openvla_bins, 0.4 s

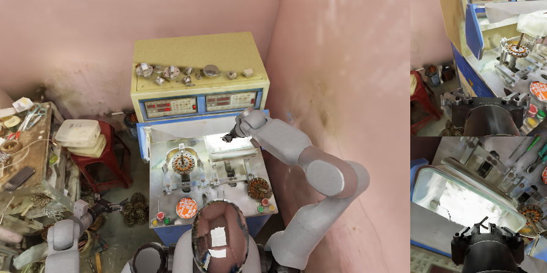R 95 9 1150, -31 20 93, -74 57 -37, 22. L -396 265 1103, 34 -26 90, 91 33 -25, 101. Camera 1226, -1 -56 -83

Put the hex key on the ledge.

128 126 118 128 128 128 0 128 128 128 128 128 128 255
